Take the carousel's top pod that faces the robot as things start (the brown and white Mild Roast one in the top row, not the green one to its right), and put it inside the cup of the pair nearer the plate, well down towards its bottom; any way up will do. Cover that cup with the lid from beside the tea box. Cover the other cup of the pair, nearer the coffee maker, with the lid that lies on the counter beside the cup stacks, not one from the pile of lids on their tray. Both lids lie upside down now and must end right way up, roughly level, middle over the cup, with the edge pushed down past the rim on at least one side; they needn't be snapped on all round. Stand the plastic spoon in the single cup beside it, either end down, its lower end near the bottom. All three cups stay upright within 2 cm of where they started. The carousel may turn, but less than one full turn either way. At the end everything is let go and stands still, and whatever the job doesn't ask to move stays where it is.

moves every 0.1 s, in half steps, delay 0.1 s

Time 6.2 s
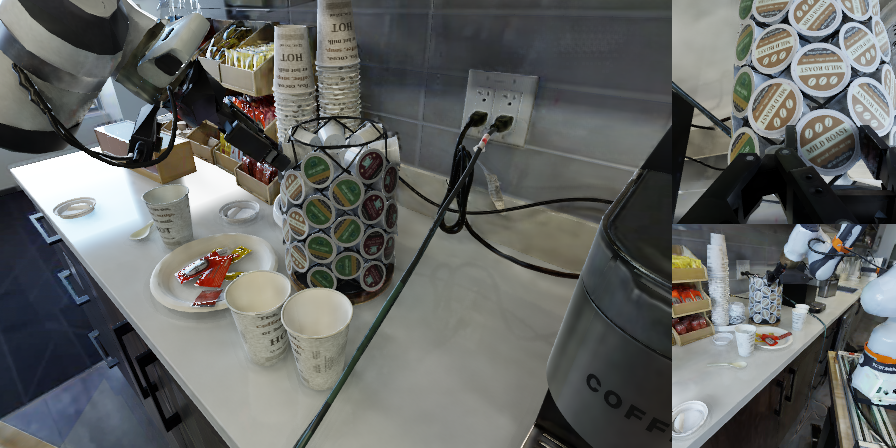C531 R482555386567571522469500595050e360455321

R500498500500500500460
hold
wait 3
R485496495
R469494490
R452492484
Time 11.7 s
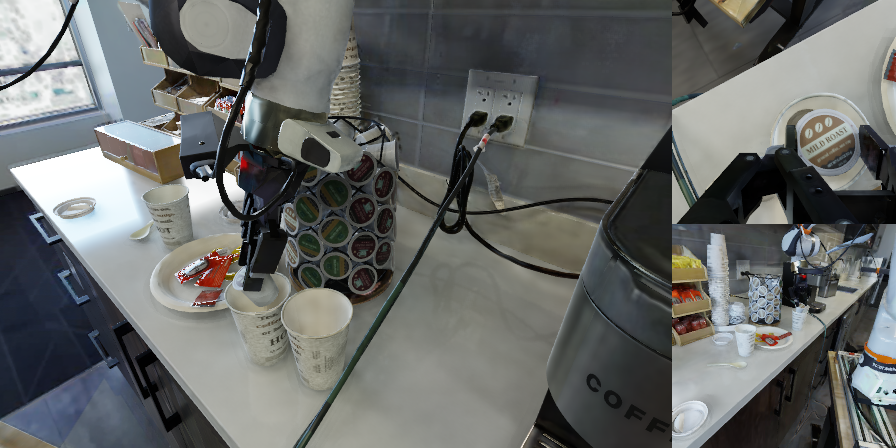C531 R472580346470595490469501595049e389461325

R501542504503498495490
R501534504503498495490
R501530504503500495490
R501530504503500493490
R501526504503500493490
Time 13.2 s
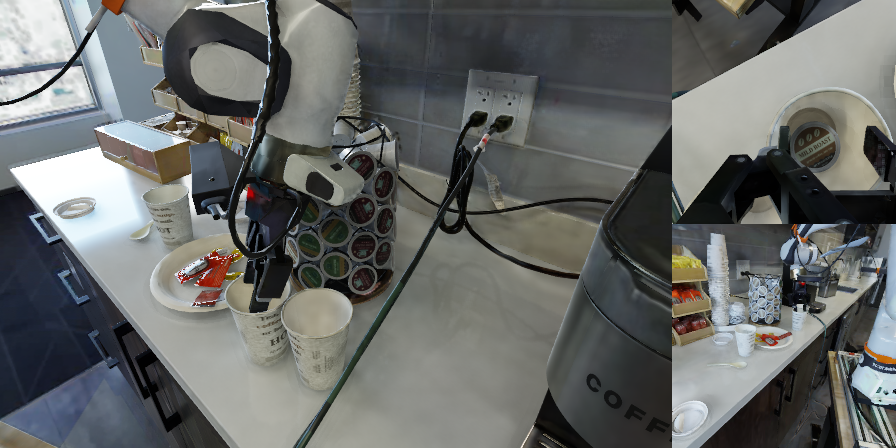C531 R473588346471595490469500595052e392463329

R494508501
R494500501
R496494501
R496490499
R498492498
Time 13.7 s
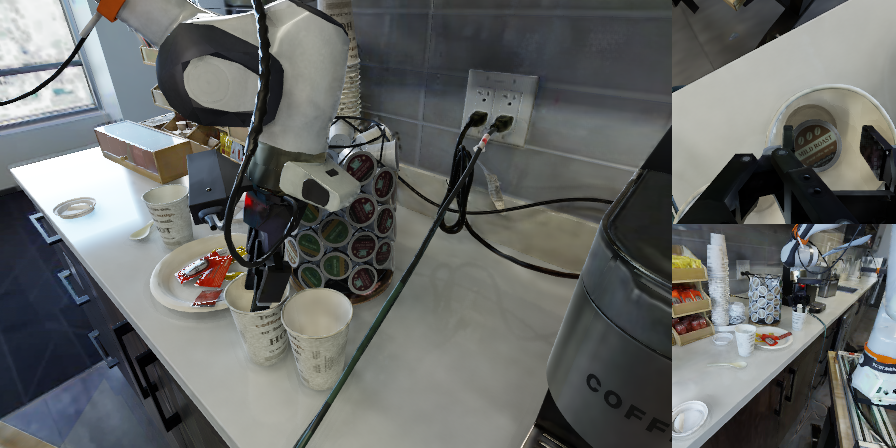C531 R473590347472596491469500595053e392463328

R500494498
hold
hold
hold
hold
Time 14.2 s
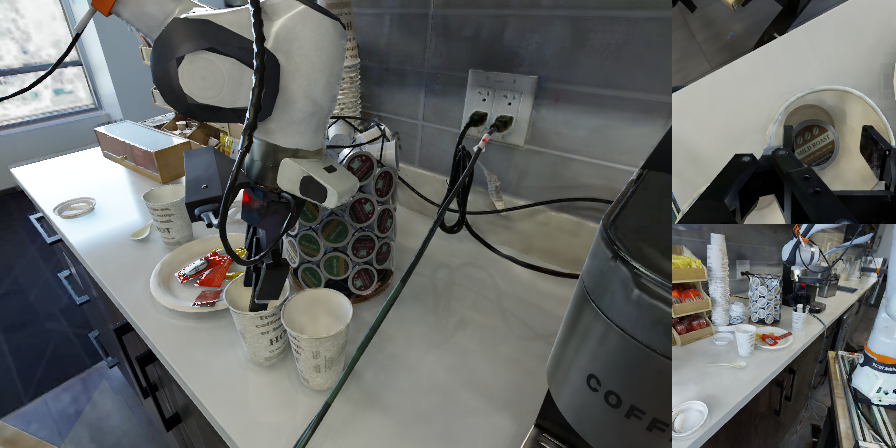C531 R473589347473596492469499595053e391463327

hold
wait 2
R500500498498500502511
R500500500498500502511
R500500500498500502510
R500500500498500502509
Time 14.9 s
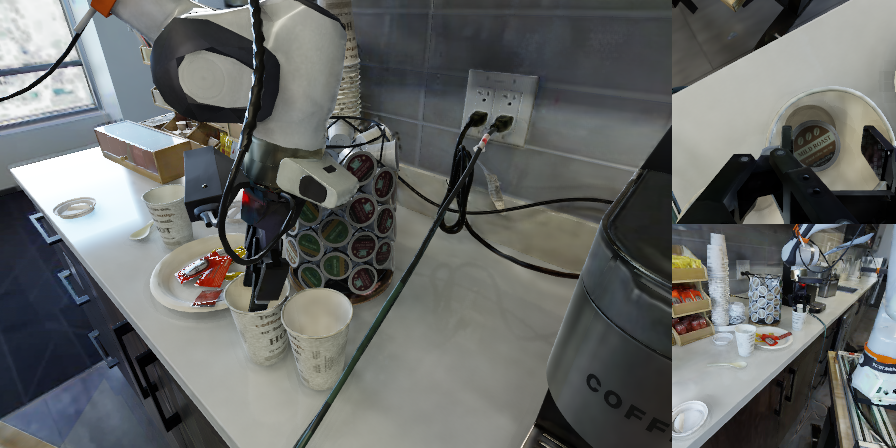C531 R472589347472596492469500595055e391463327

R500500500498500502509
R500500498498500502509
R502500498498500502509
R502500500498500500509
R502500500498500500509
R500494500498500500509
R500488502498498500509
R497488505500498500509
R495488507502500500509
R495490507502500500509
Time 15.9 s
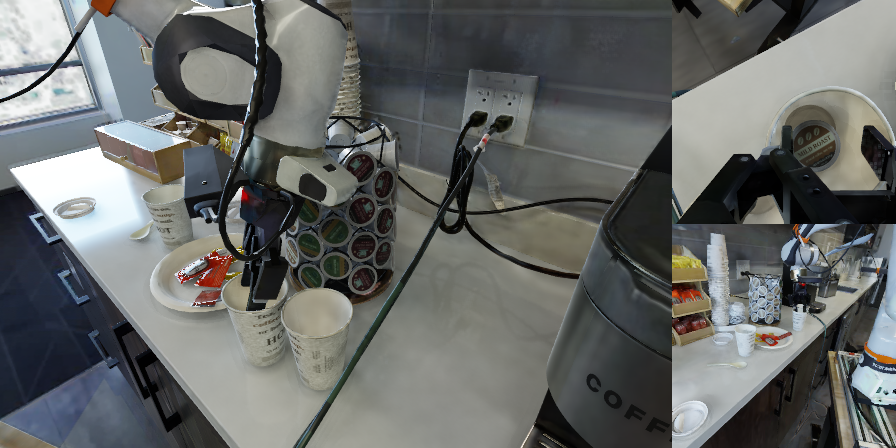C531 R472589346472595490469501595055e391463328

R495490507502500500509
R497496507502500498509
R497502507502500498509
R497502505502500498509
R499502504502500498509
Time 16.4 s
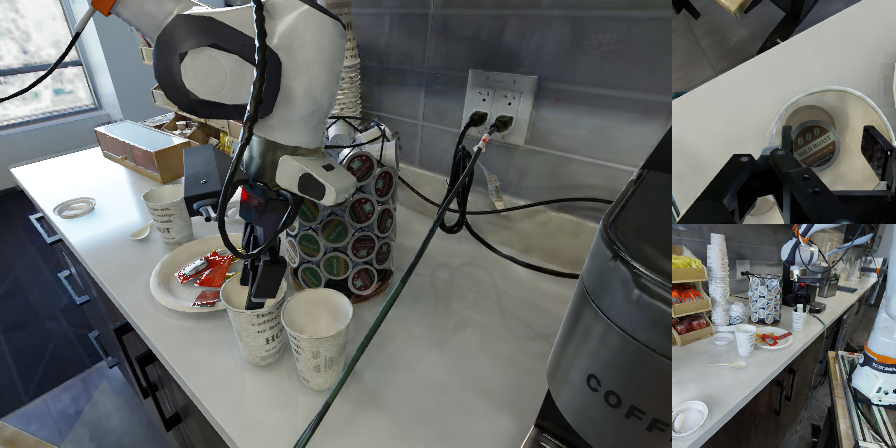C531 R471589347471595490469501595055e391463328

R498502502502500498491
R498502502502500498491
R498502502502500498491
R498502502502500498494
hold
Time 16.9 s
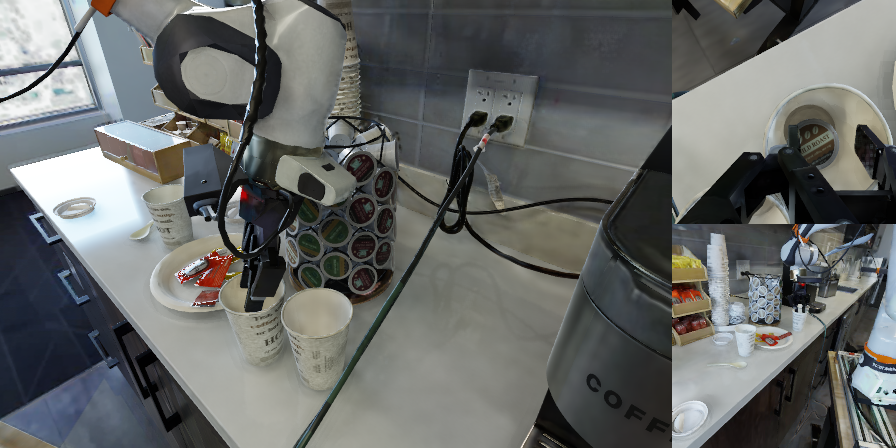C531 R471589347471595490469501595046e391463327

hold
R500500500500500500500
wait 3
R500478500
R500458500
R500430500
R496408503
R474414514505498503500
R452432522509498504500
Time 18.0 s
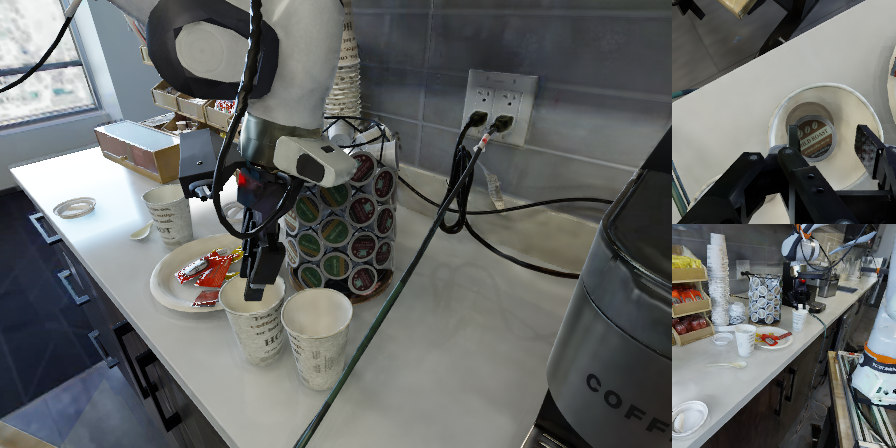C531 R472583347473596490469501595046e388461325

R427458534511496506500
R408482540514496507500
R399496546514494507500
R398502550518496506500
R404506559519496504500
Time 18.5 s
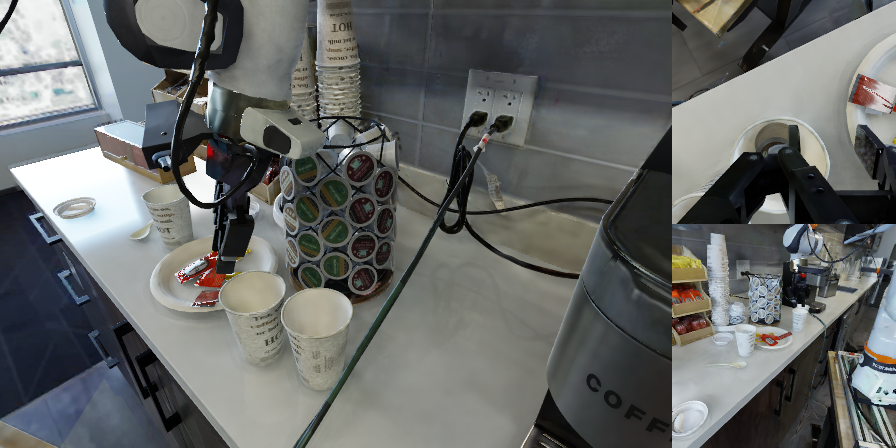C531 R461577353471595494466495594046e381458318

R407508563521498504500
R410508566523498503472
R412510568523498503472
R414510567523498503475
R416510567523498503485
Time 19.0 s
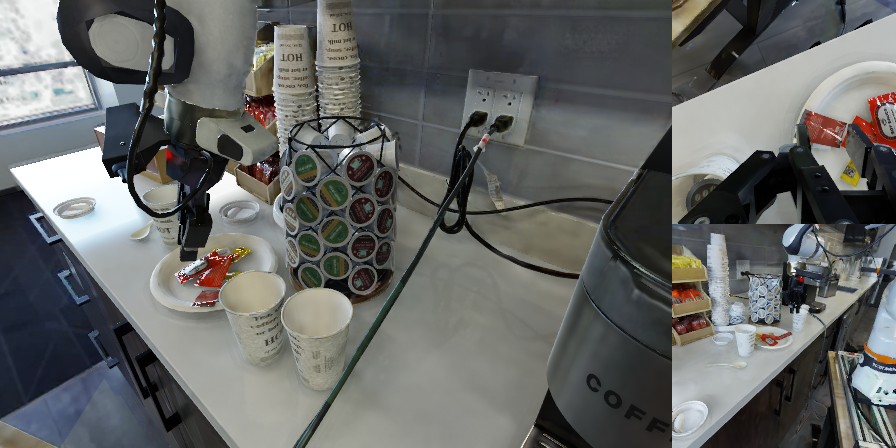C531 R445580364468595502463486592029e375456313

R418510568523498503495
R418510568523498503500
R420510568523496503500
R420510568523494503500
R423510569523494503500
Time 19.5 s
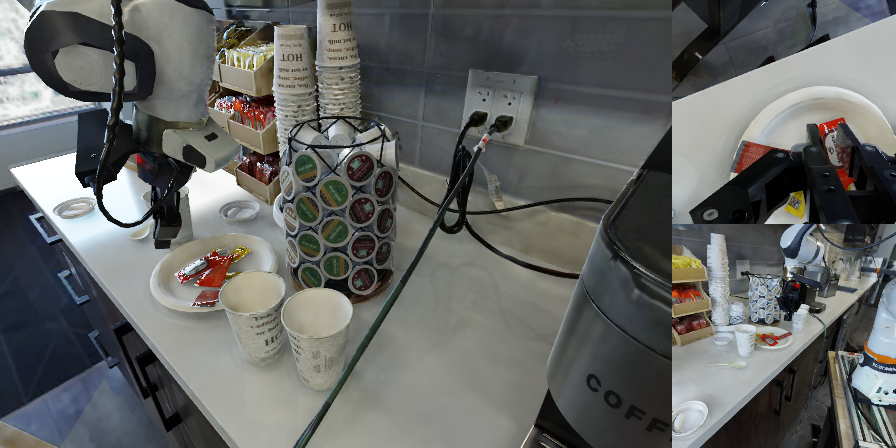C531 R431584376467594510461476589018e372455311

R423510569523494503500
R425512569523494503500
R425512569523494503500
R427512569523494503500
R427512569523494503500
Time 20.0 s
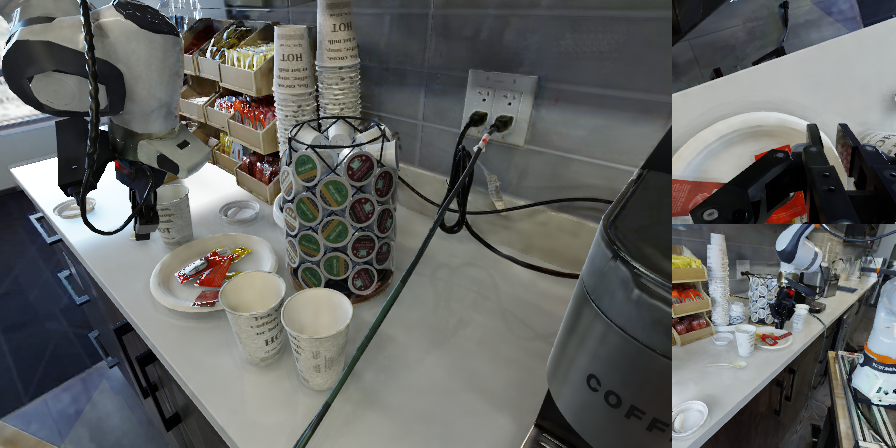C531 R417587388464592519459467585018e370455312

R429512570523494503500
R431514570523494503500
R431516570523494503500
R433520571521494504500
R435522571519494504500
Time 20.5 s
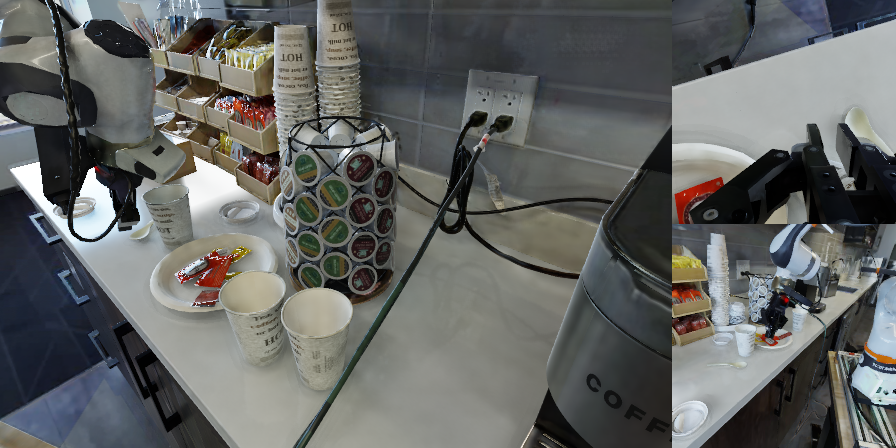C531 R403590400462588528457456579018e369455314

R436524573519494502500
R438526574519494502500
R438528574519494502500
R438526576519494502500
R439526580519494502500
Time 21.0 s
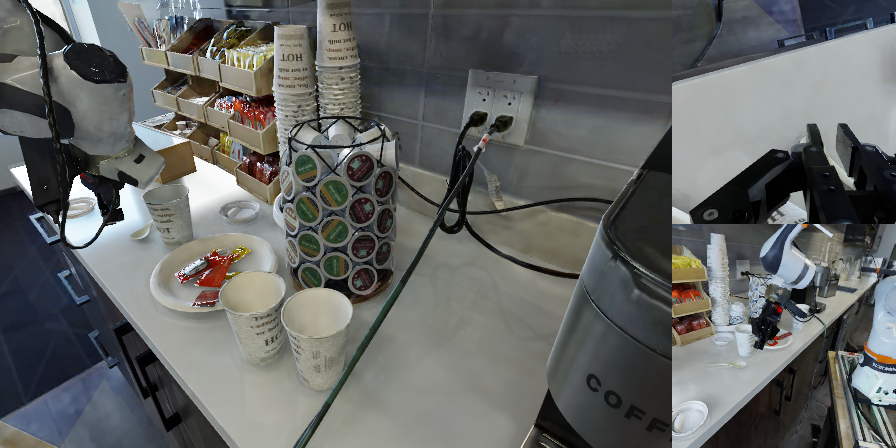C531 R389593411459584536456447573018e369456320

R440524586519494502500
R441524590519494502500
R442524592519494502500
R442526592519494502500
R440526594518494500500
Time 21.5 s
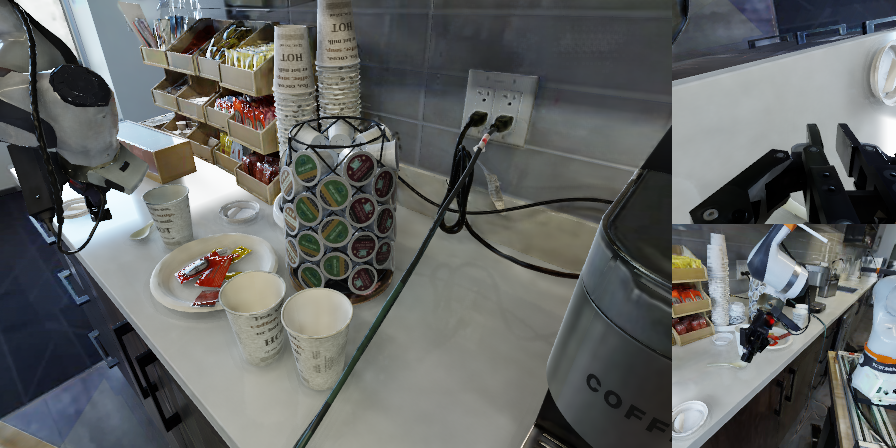C531 R374597424456579543455439565018e368458330

R440526594520494500500
R460522574516494501500
R464520571515496501500
R469518568515496501500
R465514569515498501500
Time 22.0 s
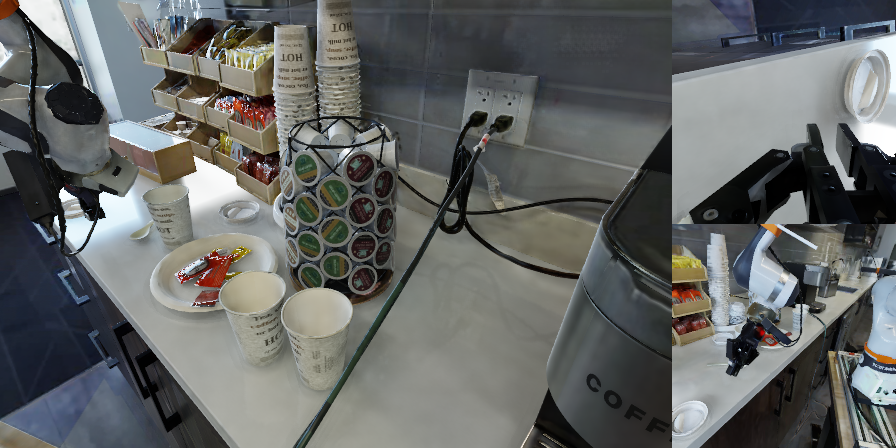C531 R366600433453575547454434559018e367460338

R473512557512498499500e489518543
R476510552510498500500e488518539
R479510547510498500500
R483506546510498500500
R489506545510500500500
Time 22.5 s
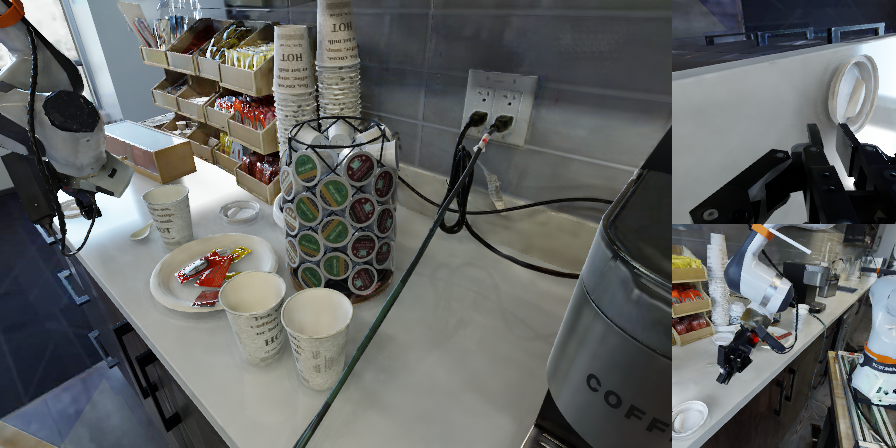C531 R359602439452573549453432556018e366462342

R493506542510500500500
R493506542510500500500
R490506541510500500500
R488506541510500500500
R491506537510500500500
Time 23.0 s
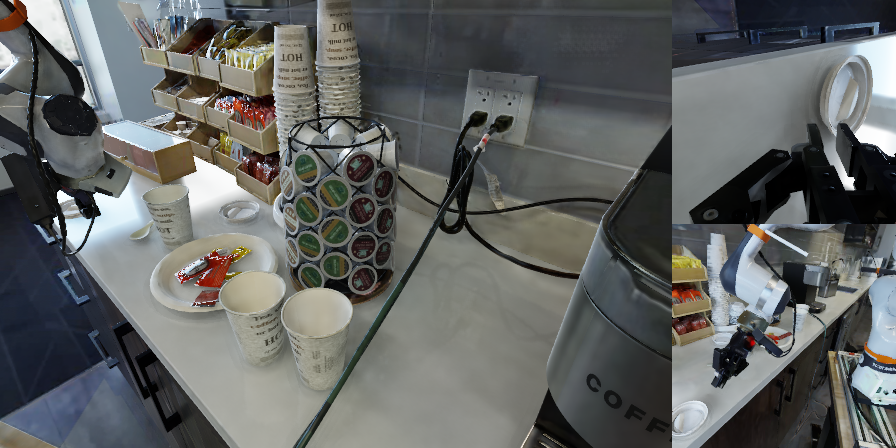C531 R357603441452572551453430554018e365463345

R496504531508500498500
R500504529506500499500
R500502529506500499500
R501502526506500499500
R501502526506500499500
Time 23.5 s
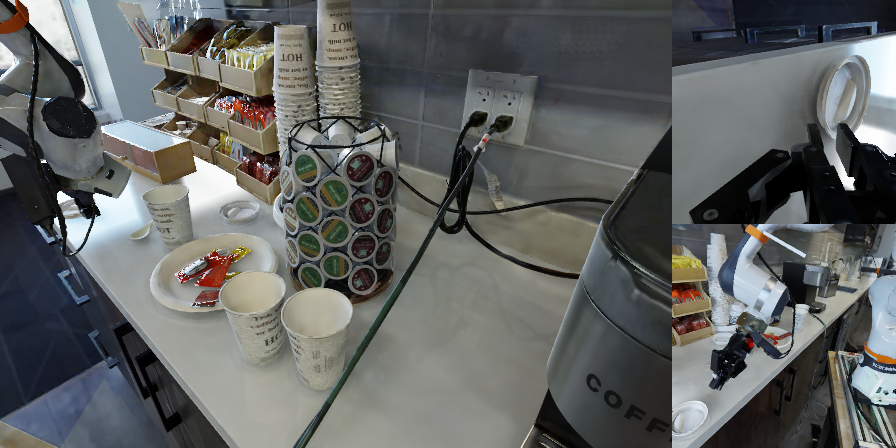C531 R356603443452571551453430553018e365464346

R501502522
R501504516
R502502508
hold
hold
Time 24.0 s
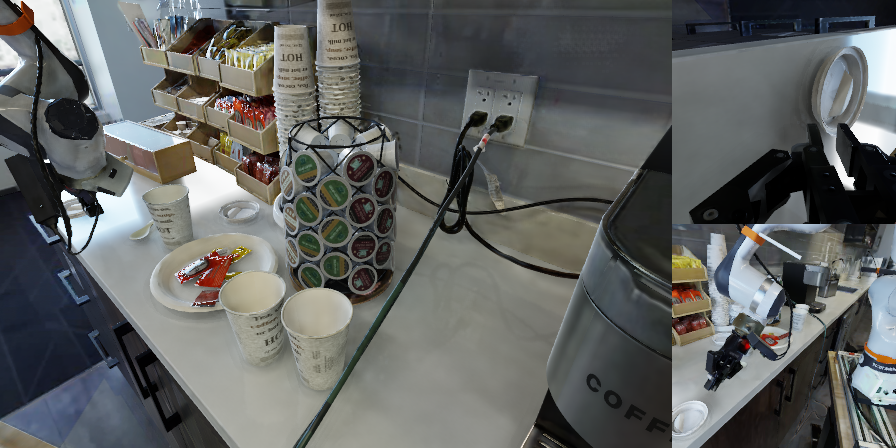C531 R356603446452570553453429552018e365465348

R500496498
R500496498
R498496498
R498496498
R498496498
R498496498
R500496498
R500496498
R484504501
R470514504
R458522507
R453532508500498502500
